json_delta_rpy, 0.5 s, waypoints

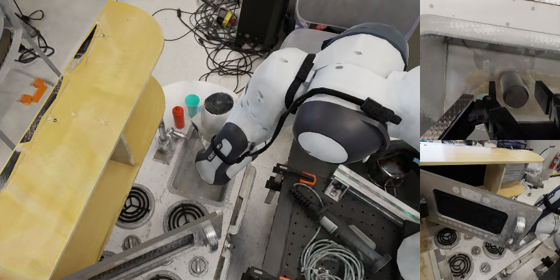R 542 -165 44, -2 -1 -100, -20 98 -1, 50. Camera 397 305 1090, 16 -46 -88, -94 -34 0

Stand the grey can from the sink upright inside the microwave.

{"arm": {"position": {"x": 2.4, "y": -1.2, "z": -2.2}, "rotation": {"roll": 0.3, "pitch": -0.7, "yaw": -0.7}}}
